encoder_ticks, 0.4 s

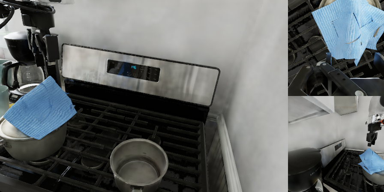R joints -10 -13 -6 -124 -3 111 3, 464 -148 292, -1 0 -100, 31 95 -1, 73. Camera 124 -605 474, 83 35 -43, 43 -90 10
1929,1900,1978,638,2016,3316,2083,73

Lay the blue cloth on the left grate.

1926,1903,1977,639,2019,3320,2077,74
